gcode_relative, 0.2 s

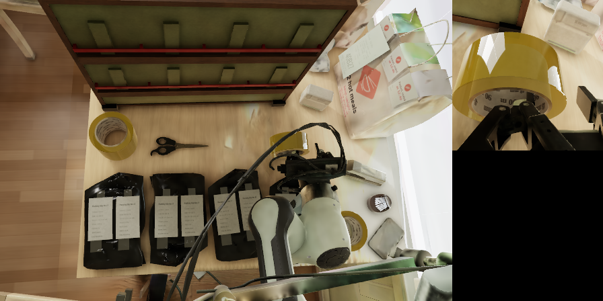R 756 -408 63, 83 1 -55, 18 -95 26, 51. Camera 469 -108 899, 28 -9 -96, 14 -98 13

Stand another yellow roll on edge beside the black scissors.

G91 G1 X-22.2 Y-0.2 Z13.9 A0.1 B-0.1 C0.0 S51.1
